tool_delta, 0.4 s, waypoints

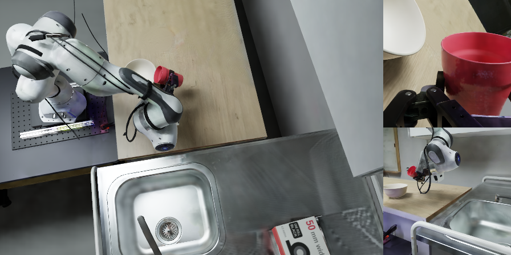R -102 1201 611, -2 29 96, 56 -79 25, 67. Camera 1342, 0 95 31, 100 0 0

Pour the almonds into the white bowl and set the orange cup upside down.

R544483552505493459460
